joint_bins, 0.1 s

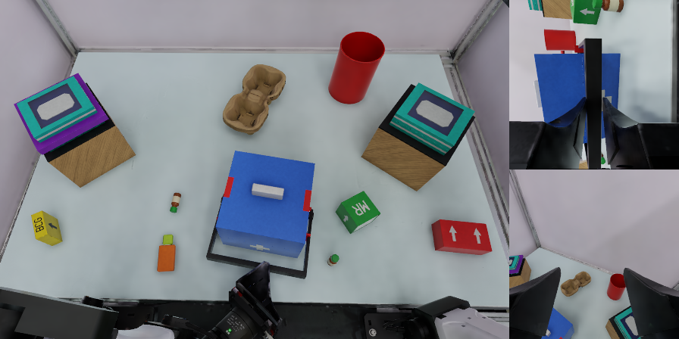R joints 17 71 119 -42 -7 -2, 273 -197 595, 90 41 12, 41 -91 6, 88. L joints -100 102 20 55 -52 57, 98 -13 68, 68 -68 -27, -32 5 -95, 21. Camera 0 -2 707, 45 2 -89, 2 -100 -1

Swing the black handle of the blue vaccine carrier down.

128 128 128 128 128 128 255 128 128 128 128 128 128 39
